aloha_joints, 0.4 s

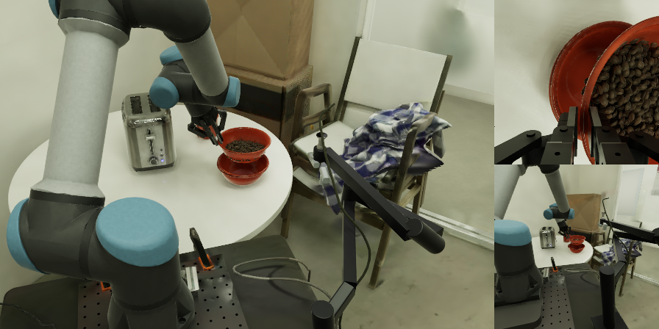R joints -208 -51 100 -145 -111 -19, 599 -267 152, -7 -37 -93, -16 -91 38, 8. Camera -537 -5 834, 79 -25 -55, -30 -95 1
[-3.631, -0.896, 1.737, -2.530, -1.942, -0.338, 0.10]

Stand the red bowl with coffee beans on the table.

[-3.627, -0.903, 1.740, -2.532, -1.944, -0.335, 0.00]
